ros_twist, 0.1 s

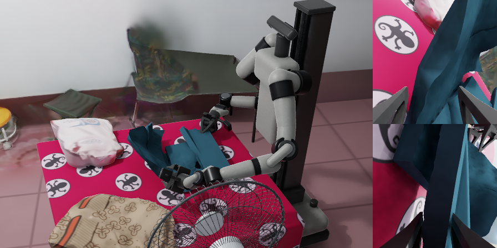R 271 -140 51, 73 61 -30, 24 19 95, 30. L 535 127 92, 39 -87 -29, -53 -47 70, 56. Camera 928 1435 1275, -28 -78 -56, -94 34 0

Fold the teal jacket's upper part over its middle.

right_twist: {linear: {x: -0.002, y: -0.002, z: -0.005}, angular: {x: -0.01, y: 0.02, z: -0.01}}
right_gripper: {position: 0.000}
left_twist: {linear: {x: 0.002, y: 0.000, z: 0.004}, angular: {x: 0.00, y: 0.00, z: 0.00}}
left_gripper: {position: 0.056}
